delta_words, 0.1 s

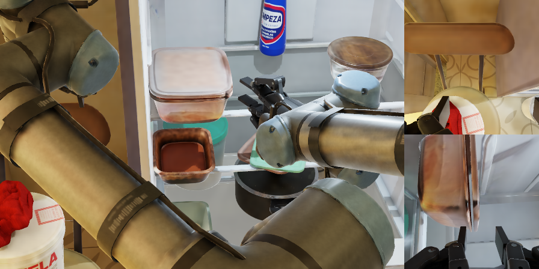R 87 676 1121, -60 -2 80, 5 -100 2, 34. L -245 585 927, -5 88 47, 100 2 7, 88. Camera 1096, 0 57 82, 100 0 0

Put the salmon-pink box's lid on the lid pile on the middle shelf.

R left 16 up 7 near 22 tipaway 1 ccw 3 tipright 4 close 1
